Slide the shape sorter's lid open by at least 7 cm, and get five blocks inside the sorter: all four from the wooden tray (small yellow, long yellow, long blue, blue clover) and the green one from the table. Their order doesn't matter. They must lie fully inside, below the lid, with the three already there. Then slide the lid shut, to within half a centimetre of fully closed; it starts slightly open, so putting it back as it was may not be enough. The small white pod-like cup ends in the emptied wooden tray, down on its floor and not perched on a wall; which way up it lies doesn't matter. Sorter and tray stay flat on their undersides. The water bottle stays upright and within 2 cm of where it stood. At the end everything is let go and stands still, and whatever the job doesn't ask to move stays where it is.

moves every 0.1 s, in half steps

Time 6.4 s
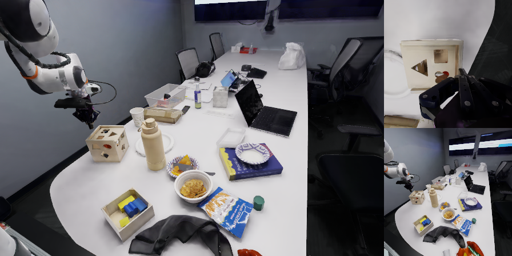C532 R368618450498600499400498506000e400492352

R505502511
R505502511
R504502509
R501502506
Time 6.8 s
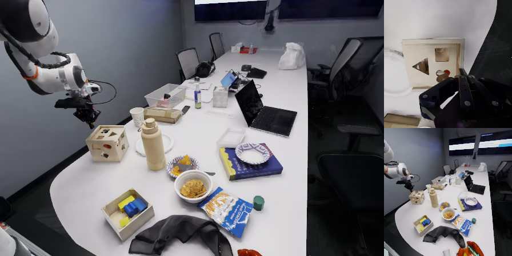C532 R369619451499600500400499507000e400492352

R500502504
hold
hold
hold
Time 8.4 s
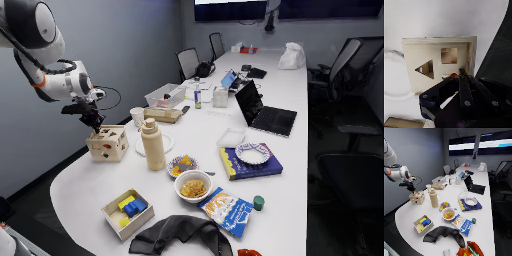C532 R373626451501600500400501508000e400496355

R513518494
R514518493
R514518493
R513514494
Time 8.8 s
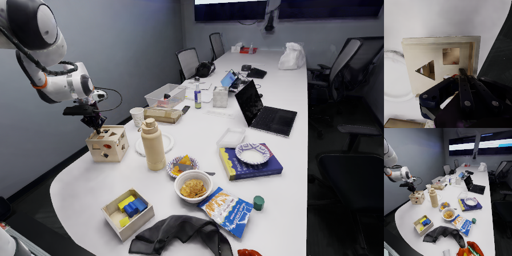C532 R374628451501600501400501509000e400497355

R514520493
R516526492499494503500
R516526492498494501500
R515526490498494501500
R514526491498494501500
R514526491499494503500
R514526491497494504500
R514526491497494504500
R514526491497494504500
R511524490
R511524490
R509524491
R509524491
R509524491
R509524491
R509524491
R520528490
R528530489
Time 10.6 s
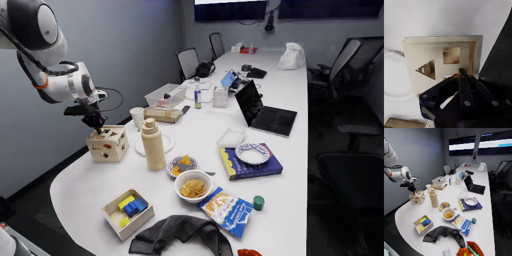C532 R375628452501600501400501508000e401497355

R541530489
R549530487
R557530484
R558530483
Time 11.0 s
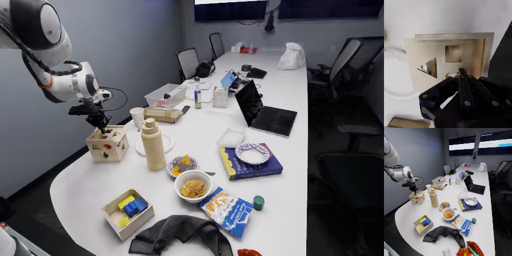C532 R381628452501600501400501508000e403497355

R559530480
R558530479
R556530478
R556530478
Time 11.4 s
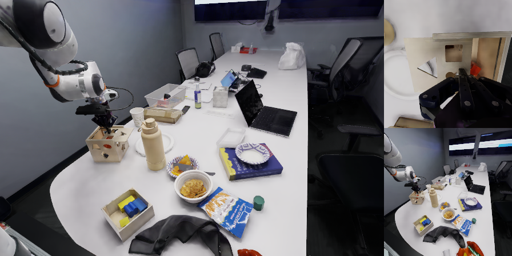C532 R388628452501600500400501508000e406496355

R554530479
R554530479
R541530478
R537530480
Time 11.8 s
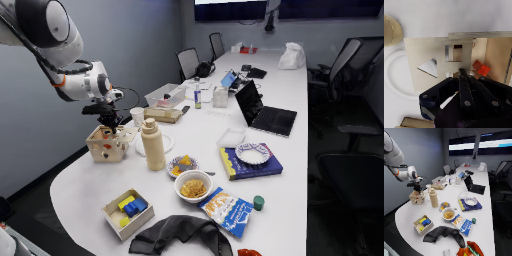C532 R395628452501600500400501508000e409496354

R533530480
R532530478
R526530481
R525530479
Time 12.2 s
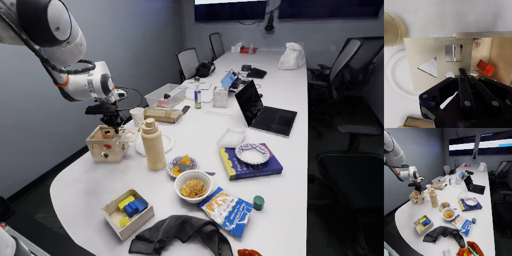C532 R398628451501600500400501508000e410495354

R524530480
R525530479
R525530479
R524530480
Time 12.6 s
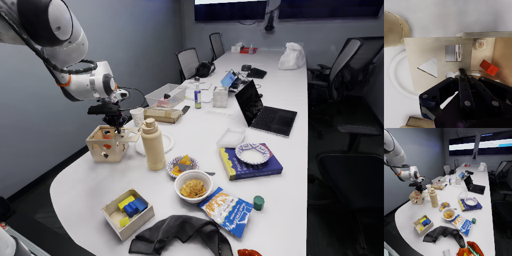C532 R401628451502600500400502508000e411495354

R516530479
R510530480
R507530481
R504530480
R504530480
R504530480
R504530480
R504530480
R504530480
R504530480
R504530480
R504530480
R504530480
R504498480
R504466480
R505424464500500504500
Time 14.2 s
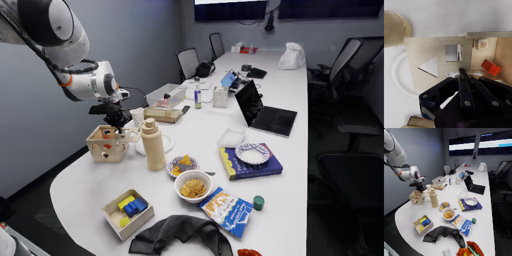C532 R402627451502600501400502508000e412494353

R504380449500504504500
R503380419497510504540
R500396389495516504540
R499422368494520505540
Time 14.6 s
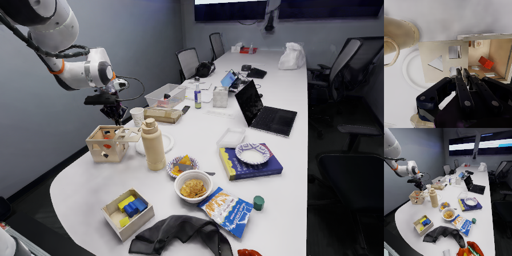C532 R404613447502600503401502513015e411485345

R497452382494516505540
R498466381494518505532
R499472383498522505524
R501472377498526505515
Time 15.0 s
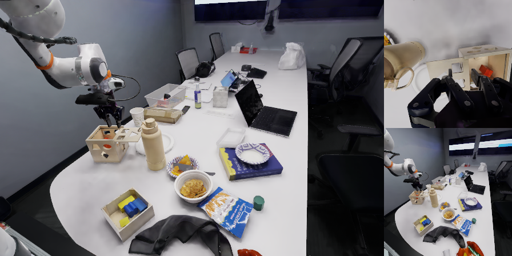C532 R405609434502600500402502521049e410476336

R502476397500520504507
R504476394500520504500
R509478389500522504500
R511480379500526504500
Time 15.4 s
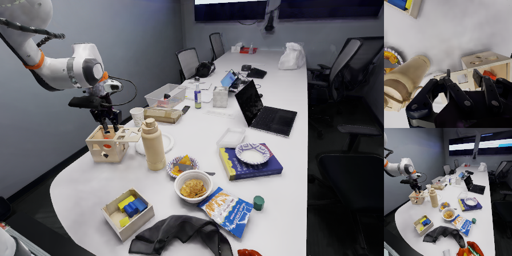C532 R406607422501600499405501531052e409471328

R511482397502522504500
R514484396502522504500
R517488392502524504500
R522492383502526504500
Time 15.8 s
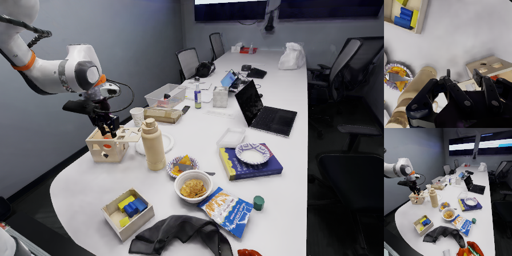C532 R408607410500600499409500541052e407466320

R519492402501522502500
R522496398501522502500
R524498398501524502500
R529504389501526502500
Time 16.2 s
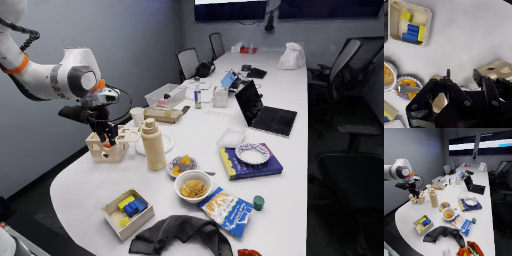C532 R412608398500600499413500550052e406463313

R524502406503522501500
R526504406503522501500
R528506402503524501500
R533512393503526501500
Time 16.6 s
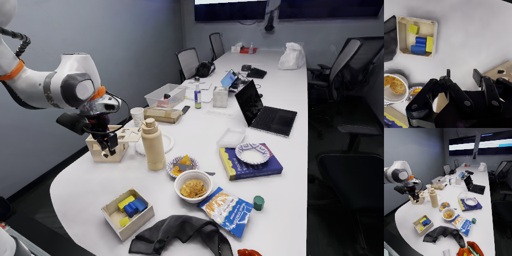C532 R416610387499600499419500558052e405461307

R527508409503522501500
R529508408503522501500
R530510406503524501500
R535514397503526501500
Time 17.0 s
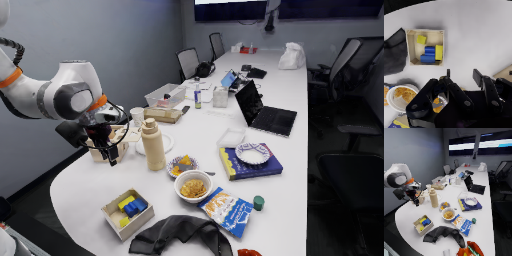C532 R420613377499600499425500566052e405460303

R529510413503522501500
R530512410503522501500
R531512407503522501500
R536516399503524501500
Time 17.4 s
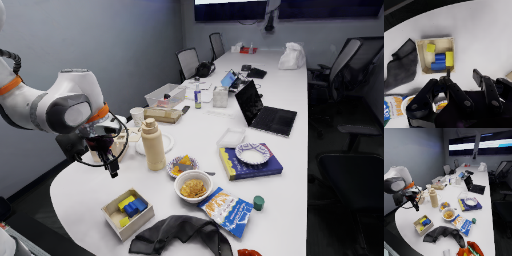C532 R424616366499600500432499574052e405460300

R529512413501520502500
R526524416502518499500
R526534421502518499500
R530550419497518504500
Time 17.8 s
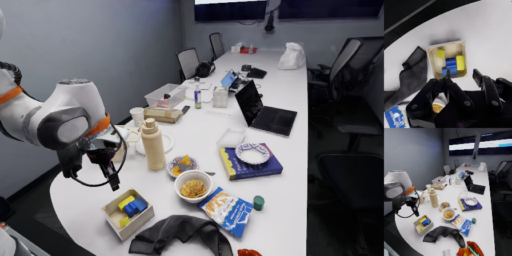C532 R428620356499600500440499580052e406460299

R523542433495514504500
R516530455497508504500
R511516472
R507508481
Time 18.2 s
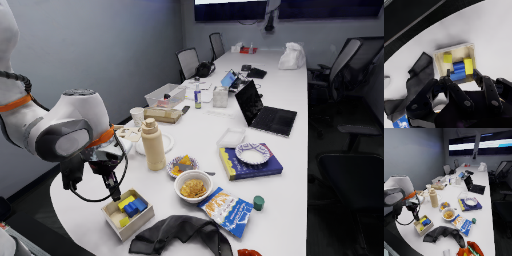C532 R430624351497600499444499583052e409461303

R506502484
R504502485
R502502486
R501500488
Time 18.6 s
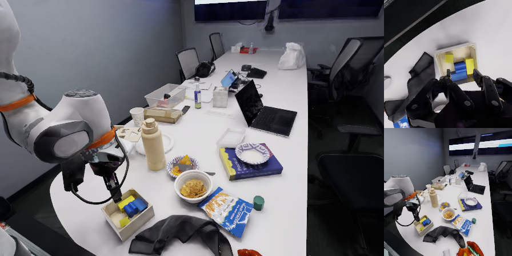C532 R431625350497600499444499583052e409461303

R498500492
R497500495
hold
hold
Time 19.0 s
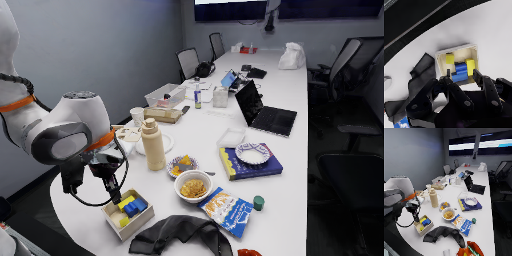C532 R431625349497600499444499583052e409461303

hold
hold
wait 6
R503518496
R504540494501502497500
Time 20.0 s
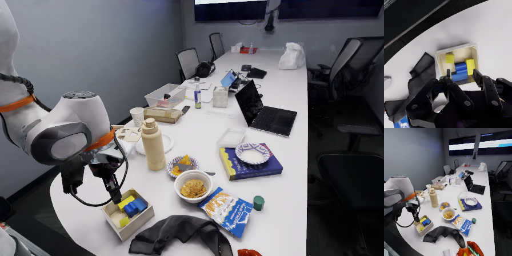C532 R431625349497600500444499583052e409461305

R503558488
R500570487499502498500
R500570487
R501564488
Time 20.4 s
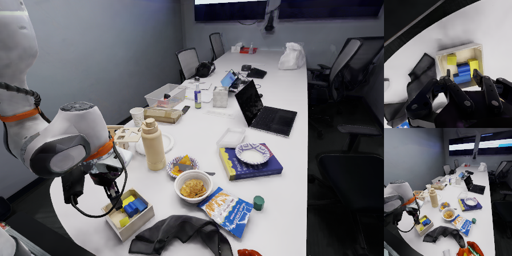C532 R431631347499600501444499583052e415464313

R501556493497502499500
R504542498
R504538500
R504534503
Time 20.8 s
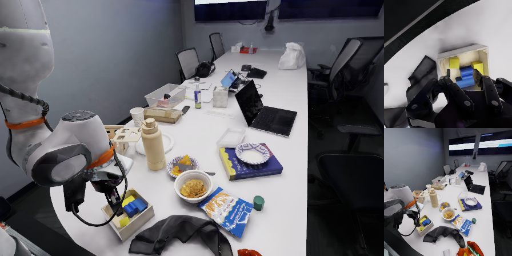C532 R431636346500600501445499584052e419468320

R504534503
R503534501
R503534501
R503530501
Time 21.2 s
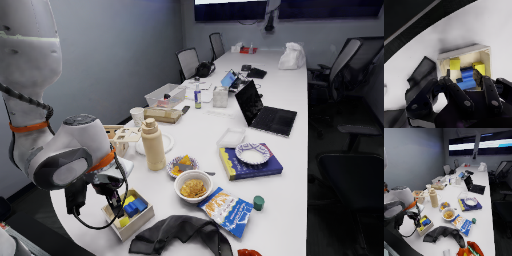C532 R431638346500600501446499584052e421470323

R503524501
R504520503
R504516503
R504514503
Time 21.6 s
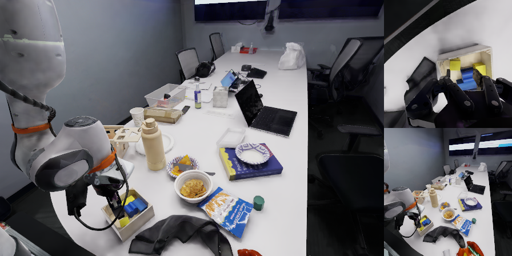C532 R431640346500600501446499584052e422471325

R503512501
R501512502
R499510503
R497506504
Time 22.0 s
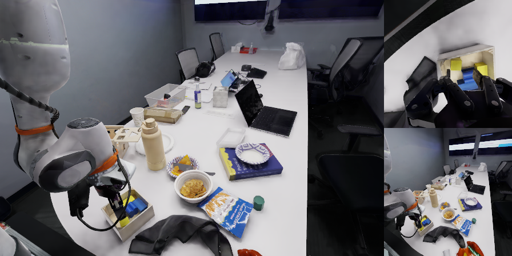C532 R432641346500600500445500584052e423473326

R496502502
hold
hold
hold
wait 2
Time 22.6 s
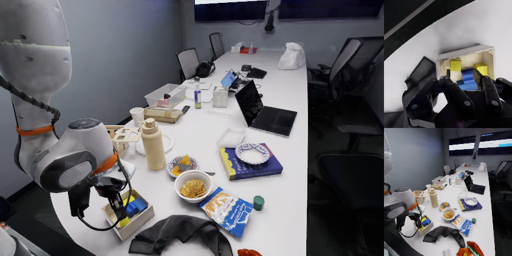C532 R432642346500600500444500583052e423473327

hold
hold
hold
hold
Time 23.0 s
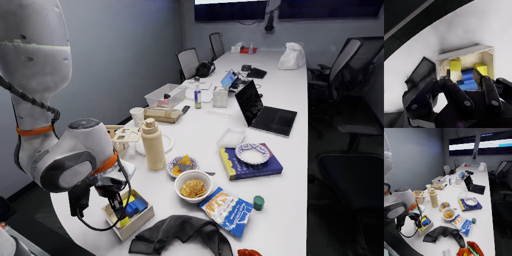C532 R432641346500600500445500584052e423473328

R502512499
R503526501499498498500
R502536499
R501544497
R502550499
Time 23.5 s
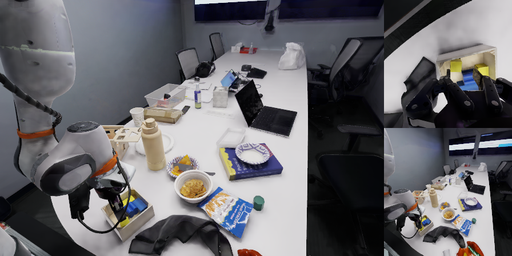C532 R432644346501600500445500583052e425476330

R503550501
R503542501
R504540503
R504536503
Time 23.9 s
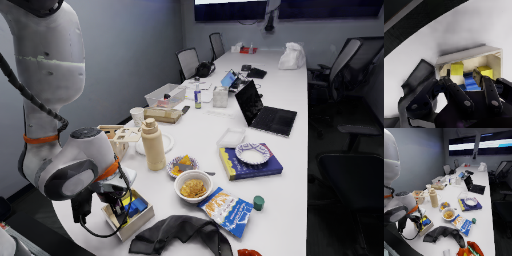C532 R432648346501600500445500583052e427480335

R504534503
R503534501
R503536501
R503536501
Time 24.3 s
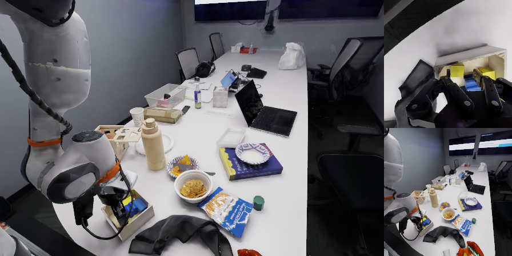C532 R432651346501600500445500583052e429483338

R503532501
R503526501
R502520499
R502516499
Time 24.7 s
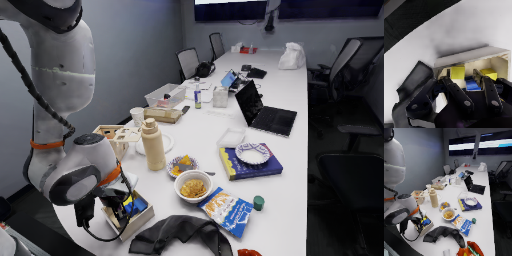C532 R432653346501600500445500583052e430486340

R502512499
R503510501
R503508501
R502506499
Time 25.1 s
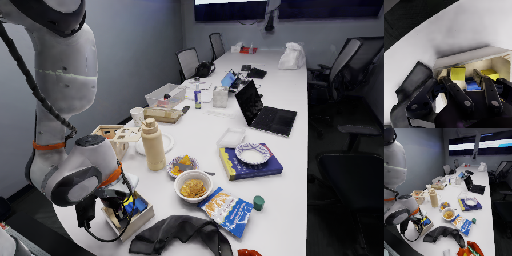C532 R432654346500600500445501584052e431487341

hold
hold
hold
hold
R502496499
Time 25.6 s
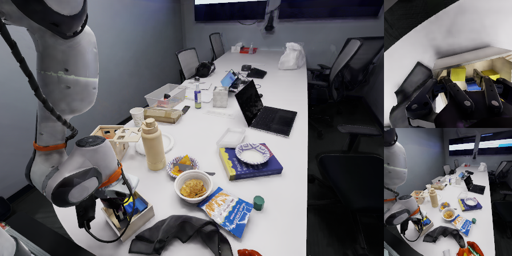C532 R432655346500600499445501583052e431488341

R502496499
R502496499
hold
hold
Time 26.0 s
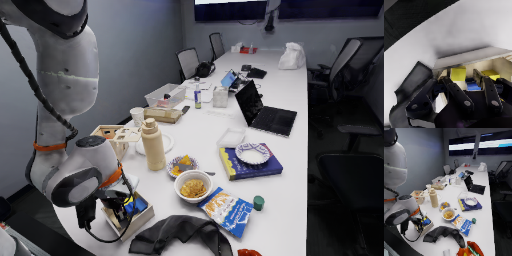C532 R432655346500600499444501583052e431488341

hold
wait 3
R498496501500500500460
R498498501500500500460
R497498499500500500460
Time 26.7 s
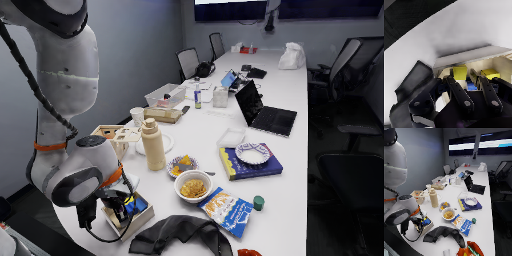C532 R433654347501600500444501583036e431487341

R497498499500500500460
R496498497500500500469
R497500499500500500471
R497500499500500500471
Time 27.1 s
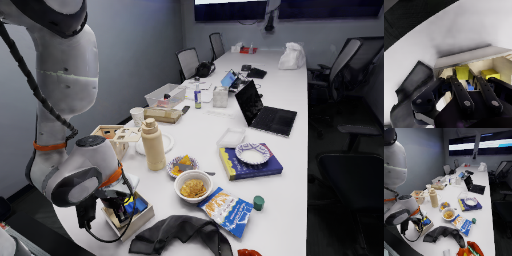C532 R432654346501600500444501583029e431487341

R498500501500500500471
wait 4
R492474488497500504490
R486446476492500506490
R485404478490500507490
R492366488492500506490
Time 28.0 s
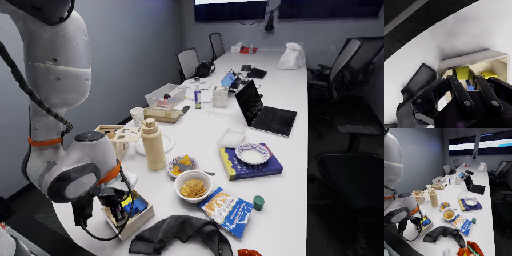C532 R431649344498600496444502583029e427480334

R498342523
R501332548
R485342580504500503490
R464358601504502505490
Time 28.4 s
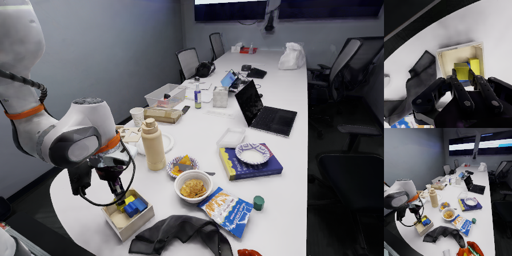C532 R432628352498600496442502581029e412463311

R457396600503502505490
R462428596
R466454592498504501490
R475476568
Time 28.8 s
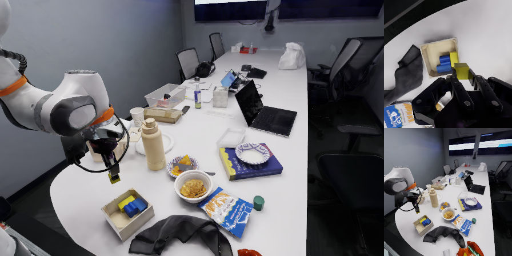C532 R426615366496600499441499581029e408460298

R469488570496504500490
R465494575
R458498589496504500490
R463504575496504502490
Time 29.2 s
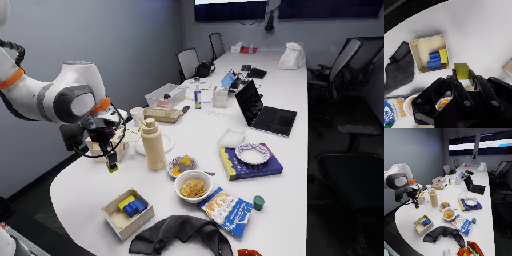C532 R422612375497600500439498579029e407460301

R460508579495504503490
R459510582495504503490
R455508591495504503490
R459510577495506503490
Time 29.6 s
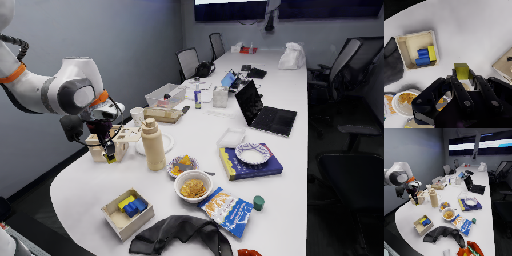C532 R417611386497600501438497578029e406461306

R458510580495506503490
R456512583495506503490
R451510592495506503490
R458512578495506503490
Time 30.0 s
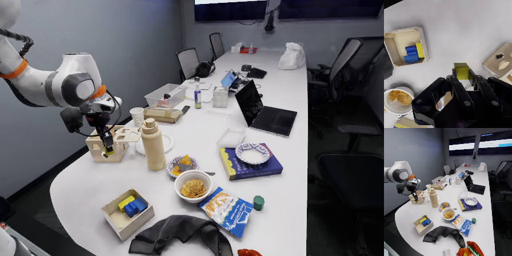C532 R412610396497600502437497578029e404463312

R457512581495506503490
R454514584495504503490
R449512593495504503490
R458514578495506503490
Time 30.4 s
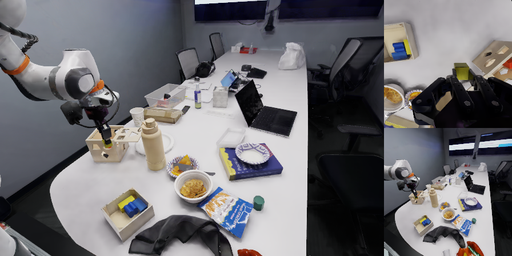C532 R406609407497600503436496577029e403465318

R456514579494506501490
R456516583494506501490
R449514593494504501490
R458516578496504500490
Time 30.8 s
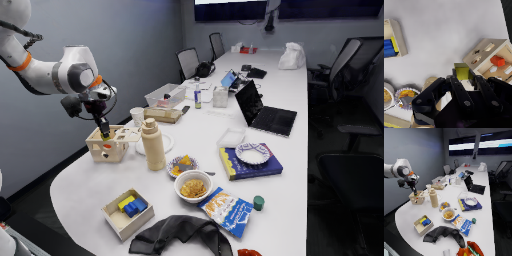C532 R401607417497600503436495576029e402468324

R457518581496504500490
R458518583496504500490
R453516591496504500490
R461518576494504501490
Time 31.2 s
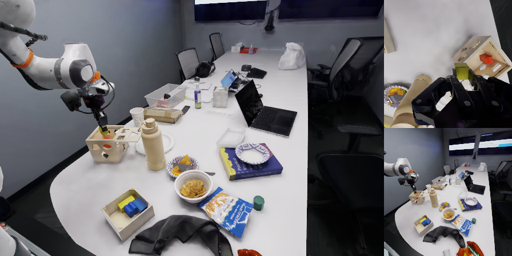C532 R395606428496600505435494576029e400471330

R458526580493502499490
R458532584495502498490
R454536593
R453556591
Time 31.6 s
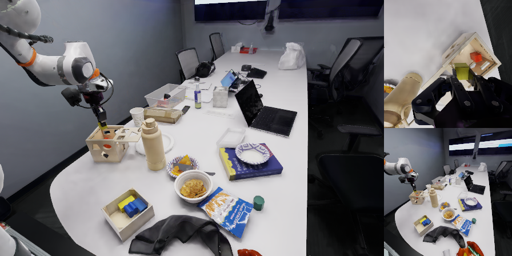C532 R390606438496600505434493575029e399476336

R455576586495504498490
R465580570495504498490
R475598554495504498490
R481608543495504498490
